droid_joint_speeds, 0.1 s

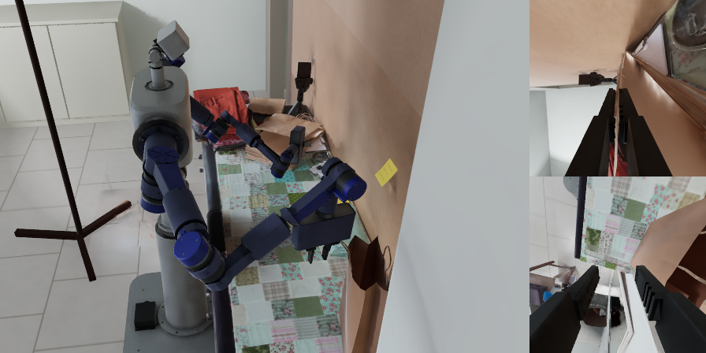R joints -14 14 41 -96 94 119 -82, 393 -600 391, -5 6 -100, 97 23 -4, 34. L joints 47 82 -16 -61 25 112 -23, 575 450 125, 43 88 -21, -9 -19 -98, 3. Camera 125 -1551 1311, 11 82 -56, 99 -14 0

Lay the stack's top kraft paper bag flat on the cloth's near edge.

[0.00, 0.00, 0.00, 0.00, 0.00, 0.00, 0.00, 0.58, -0.07, -0.07, -0.05, -0.25, -0.03, 0.15, 0.16, 1.00]
